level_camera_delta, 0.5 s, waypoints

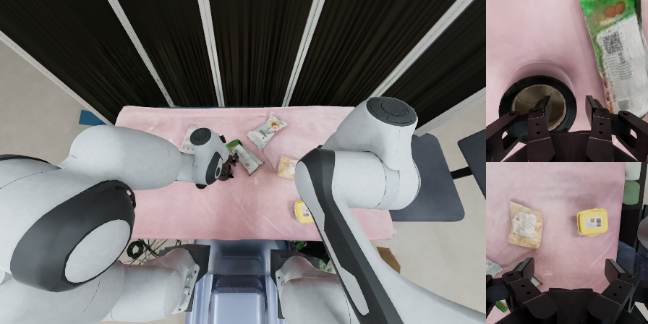R 222 550 167, 0 100 -2, -4 -2 -100, 85. L -79 800 303, 18 98 7, 92 -19 33, 42. Camera 851, -1 93 38, 100 1 0

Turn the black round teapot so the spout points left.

L500501501500499500458
